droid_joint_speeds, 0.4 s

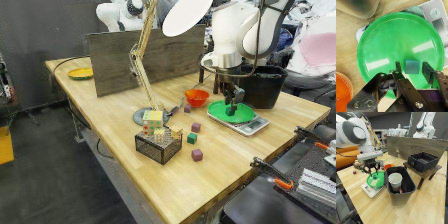R joints 0 13 0 -147 -31 153 -41, 415 -17 75, -8 -24 -97, -93 37 -2, 42. Camera 35 587 423, 68 -54 -49, -61 -79 1

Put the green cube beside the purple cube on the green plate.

[0.03, -0.28, 0.03, -0.48, -0.07, 0.38, -0.15, 0.45]
